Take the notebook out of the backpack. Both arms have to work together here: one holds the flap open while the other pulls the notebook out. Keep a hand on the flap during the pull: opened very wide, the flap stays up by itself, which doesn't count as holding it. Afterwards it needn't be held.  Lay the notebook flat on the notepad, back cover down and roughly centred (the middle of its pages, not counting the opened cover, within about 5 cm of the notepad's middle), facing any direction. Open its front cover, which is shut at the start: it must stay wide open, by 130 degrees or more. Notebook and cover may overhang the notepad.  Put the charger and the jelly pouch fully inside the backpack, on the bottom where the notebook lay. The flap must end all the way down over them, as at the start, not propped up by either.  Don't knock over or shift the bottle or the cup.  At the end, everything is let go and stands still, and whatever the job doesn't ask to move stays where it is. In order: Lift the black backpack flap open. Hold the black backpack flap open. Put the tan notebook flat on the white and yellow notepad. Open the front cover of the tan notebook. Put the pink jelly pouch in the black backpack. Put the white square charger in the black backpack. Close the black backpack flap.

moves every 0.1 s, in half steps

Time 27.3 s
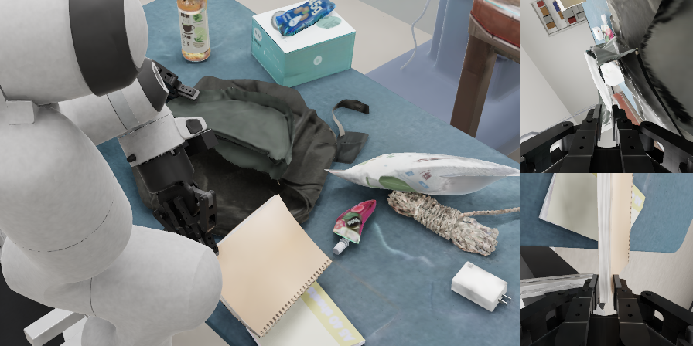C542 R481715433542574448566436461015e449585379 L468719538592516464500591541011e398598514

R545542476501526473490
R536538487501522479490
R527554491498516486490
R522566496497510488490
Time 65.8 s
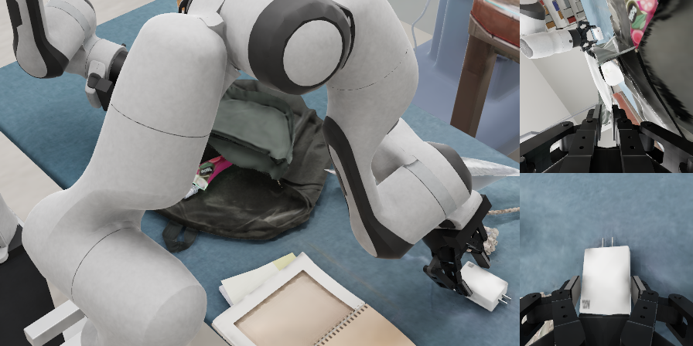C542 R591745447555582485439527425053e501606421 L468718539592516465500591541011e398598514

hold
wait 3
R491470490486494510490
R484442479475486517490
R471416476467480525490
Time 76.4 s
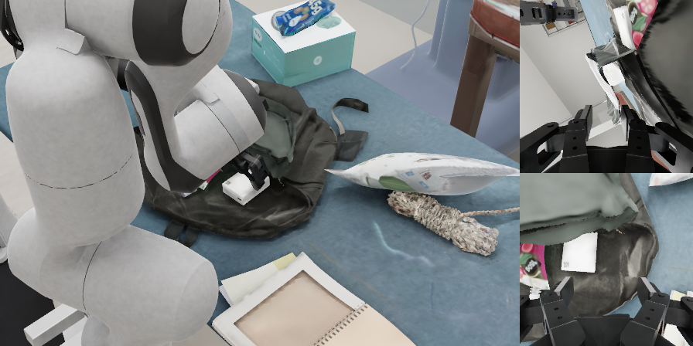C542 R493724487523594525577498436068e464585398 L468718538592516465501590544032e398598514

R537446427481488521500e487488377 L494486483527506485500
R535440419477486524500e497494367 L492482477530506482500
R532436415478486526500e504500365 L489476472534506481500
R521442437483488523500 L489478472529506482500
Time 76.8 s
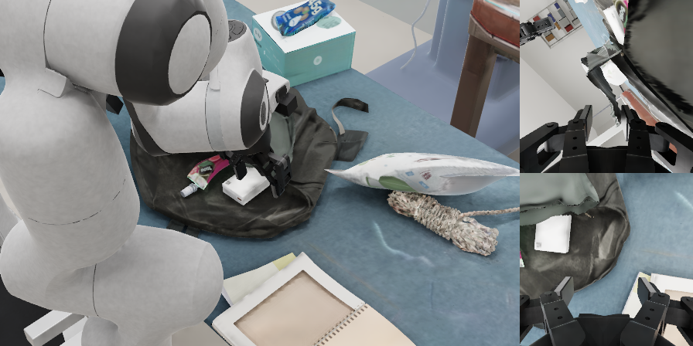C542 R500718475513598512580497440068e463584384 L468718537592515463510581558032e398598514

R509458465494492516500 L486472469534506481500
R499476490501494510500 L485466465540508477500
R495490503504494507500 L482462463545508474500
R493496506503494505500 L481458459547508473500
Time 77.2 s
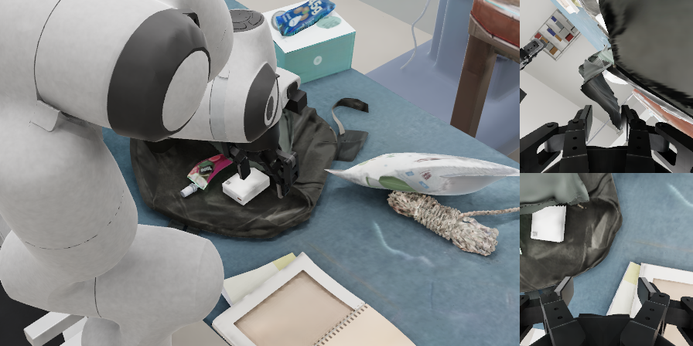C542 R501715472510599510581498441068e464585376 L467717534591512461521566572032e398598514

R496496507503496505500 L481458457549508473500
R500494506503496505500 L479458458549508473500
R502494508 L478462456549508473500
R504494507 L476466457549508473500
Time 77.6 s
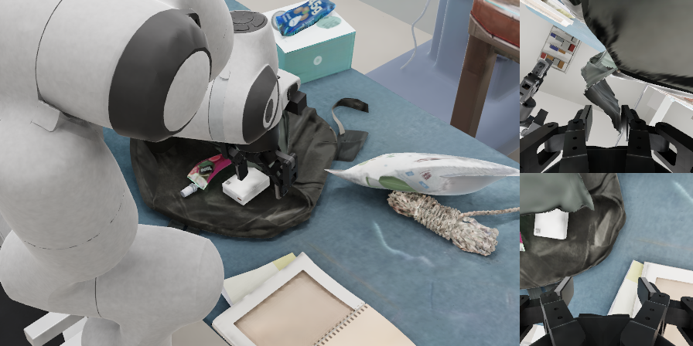C542 R500715472507599510582500442068e464585376 L465715529591510459533543584032e396596513

R504494507 L476470455549508473500
R502494508 L476472455548506471500
R501494506 L476472455548506471500
R501496504 L476474457549508473500
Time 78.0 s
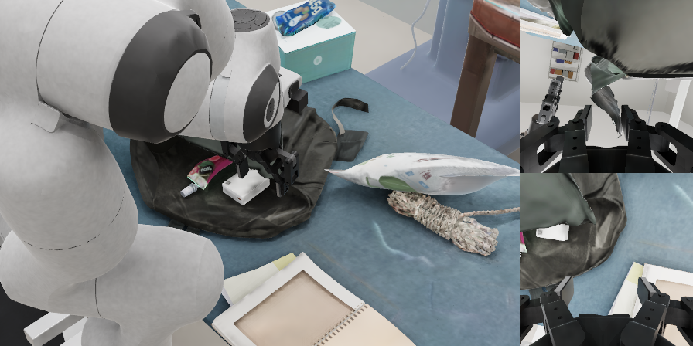C542 R501714472507599511582501443068e464585376 L462714524590509457541516590032e395596512

L476476457549508473500
L477476460548508471500
L475480461548508471500
L475484461548508471500
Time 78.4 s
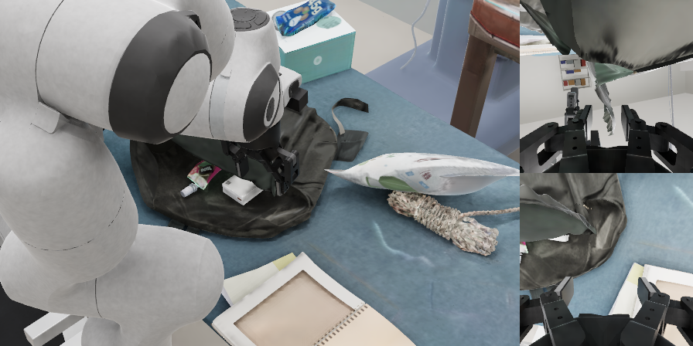C542 R501714473507599512582501443068e464585376 L460714519588508454547487588032e395596513

L476488463548506471500
L476492463548506471500
L476494465548508469500
L476496465546508470500
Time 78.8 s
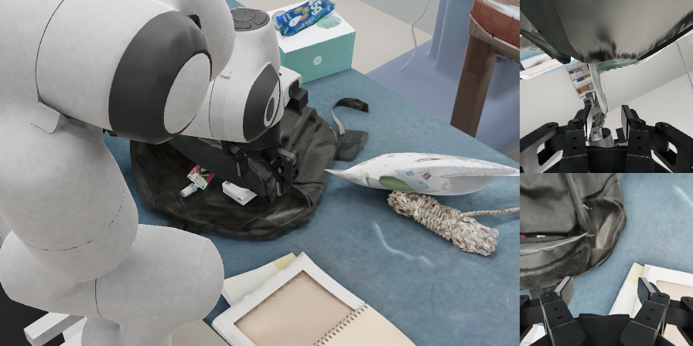C542 R501714473507599512582501443068e464585376 L457715515587507451547459578032e395596513

L477502467546510470500
L477506469546510472500
L478512471544512472500
L478516471544514472500
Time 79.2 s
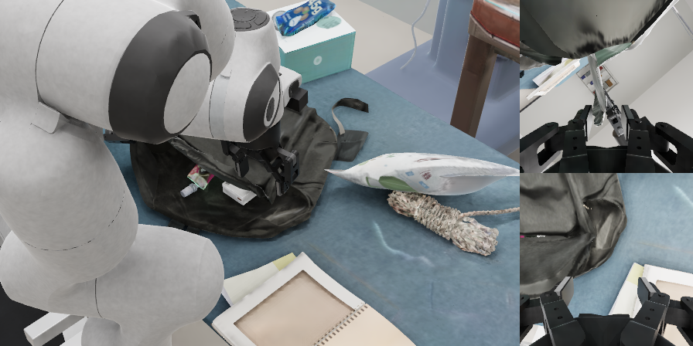C542 R501714473507599512582501443068e464585376 L454716511585507448544435562032e395596513

L478518472544514472500
L479520474544514472500
L482522478544514472500
L483526482544516472500
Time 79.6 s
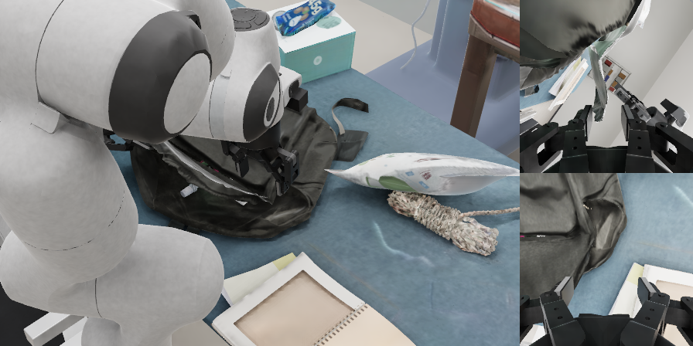C542 R501714473507599512582501443068e464585376 L451718507582508443537417542032e396597515

L486528485548518477500
L487532489549520481500
L489534490550520485500
L491534490552522487500
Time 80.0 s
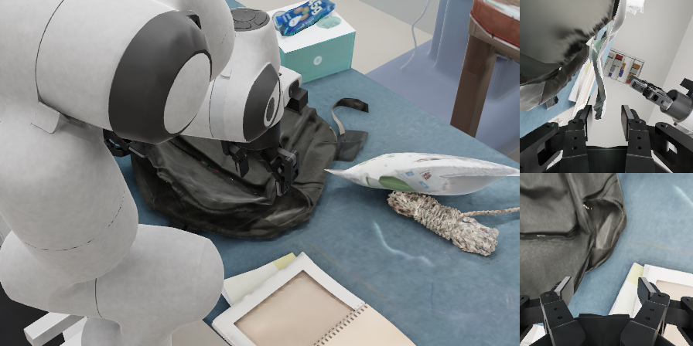C542 R501714473507599512582501443068e464585376 L448722506578513439530406518032e396598516

L493534487553522488500
L495530487555524488500
L498528486556520492500
L501522487558514493500
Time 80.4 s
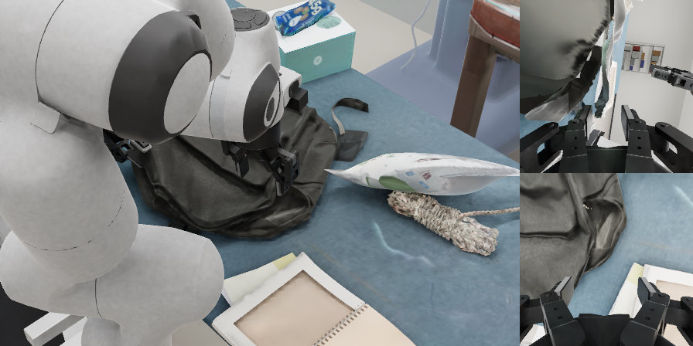C542 R501714473507599512582501443068e464585376 L446728506574523437525403494032e397598515

L502518491559508495500
L502514491561502497500
L495502495553498497500
L485492500545494497500
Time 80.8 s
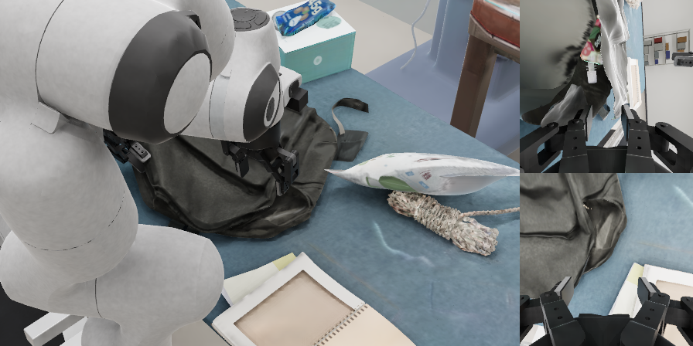C542 R501714473507599512582501443068e464585376 L445733507572538442520409465032e395594510

L469476514531494500500
L458466523519494501500
L458462523510494499500
L458462521506494500500
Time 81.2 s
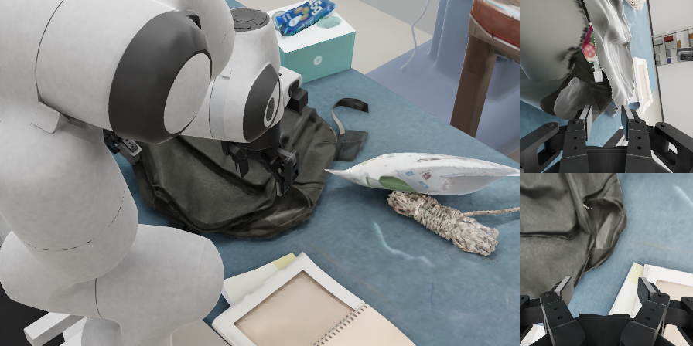C542 R501714472507599512582501443068e464585376 L440731511572543446520412456032e389591505

L463464516504494501500
L469466508
L476466502
L481468499
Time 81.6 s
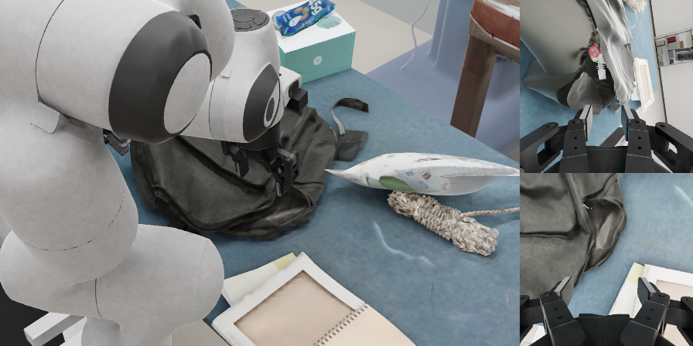C542 R501714472507599512582501443068e464585376 L435729514572545448521413455032e385590504

L485468498
L485470498
L487468497
L487468497
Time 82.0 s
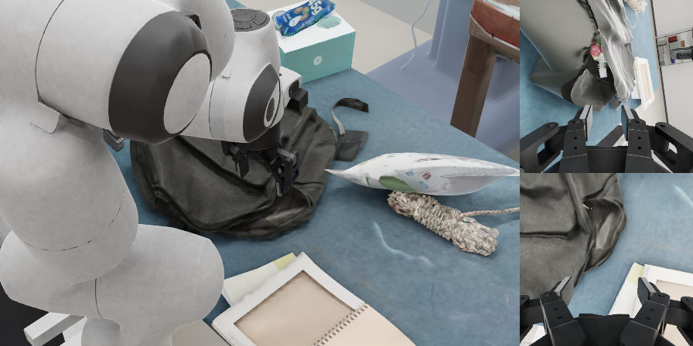C542 R501714472507599512582501443068e464585376 L433728516572545448521414455032e383589503

L492470494
Re510502498 L498474492
Re510502498 L501476489
L501478487
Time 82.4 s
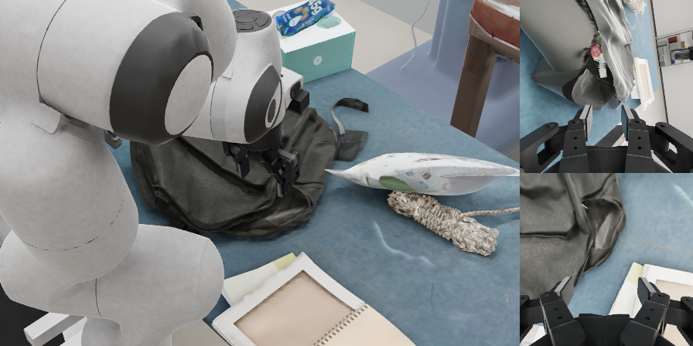C542 R501714472506599512582502442068e464585376 L432727516572545448521414455032e382589502

L501478487
R497498503 L501478487
L501478489
L500482494
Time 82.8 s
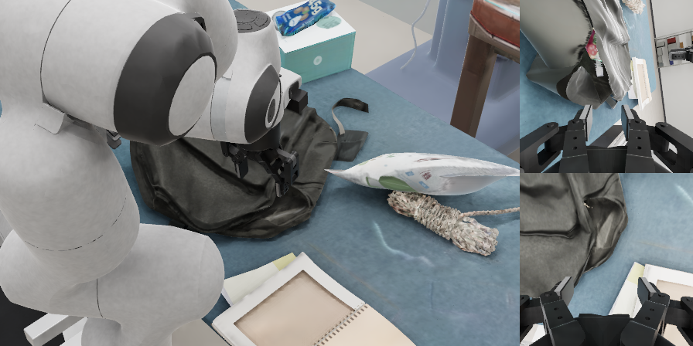C542 R501714472506599512582501443068e465585376 L432726515573545448522413456032e381588501

L501486498
L500494500
hold
L499506502
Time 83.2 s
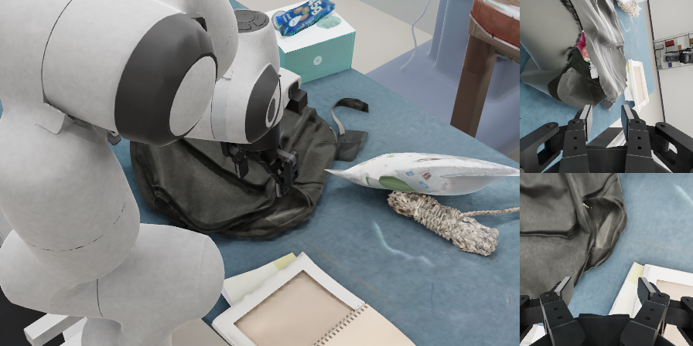C542 R501714472507599511582501443068e465585376 L433723514574544449521413456032e378587497

L499510502
L499510502
L499510502
L499510502
L499508502
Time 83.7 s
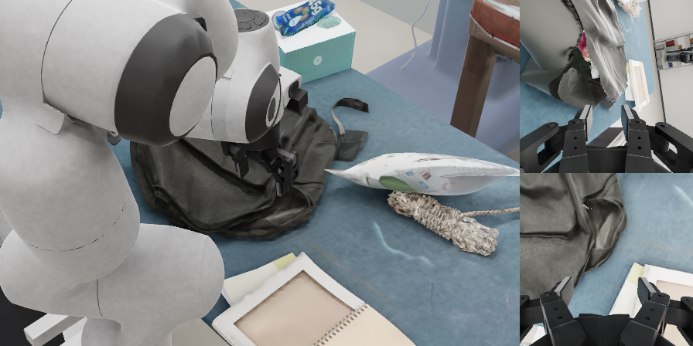C542 R501714473507599512582501443068e465585376 L432724514574544449521413455032e378587497

L499508502
L500508500
L500506500
L500506500
L500506500
L500506500
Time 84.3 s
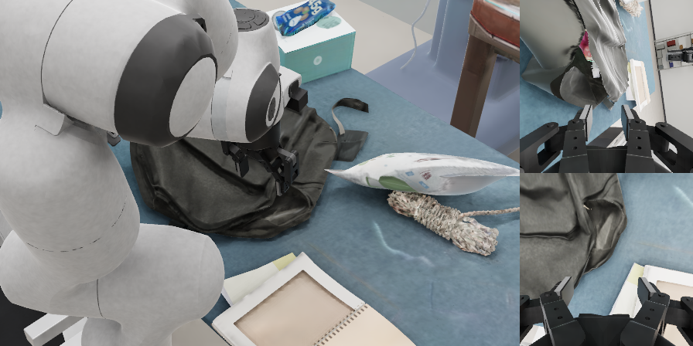C542 R501714473507599512582501443068e465585375 L432724514574544449522413456032e378587498

L500504502
L503502503
L503500503
L503500503
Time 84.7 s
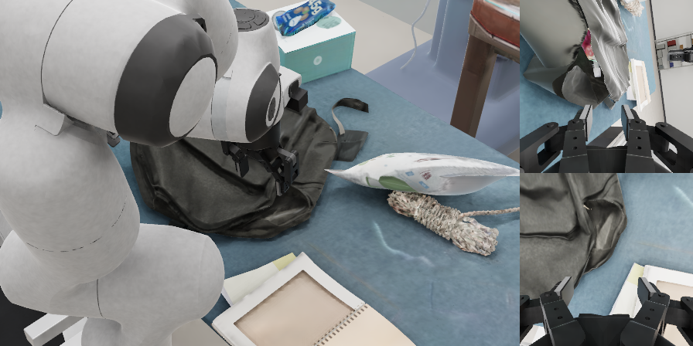C542 R501714473507599512582501443068e465585375 L432725515574545449522413456032e379587498

hold
hold
hold
hold
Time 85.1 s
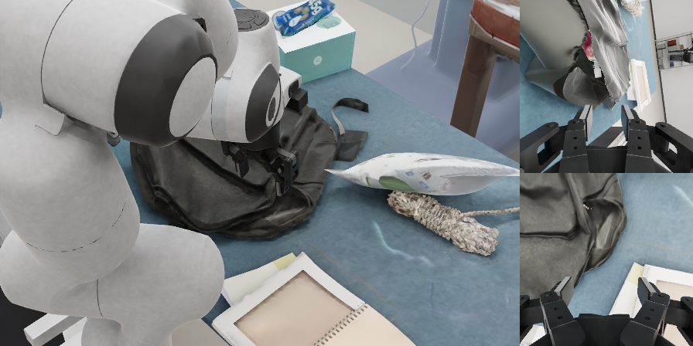C542 R501714473507599512582501443068e465585375 L432725515573545449522413456032e379587499

done
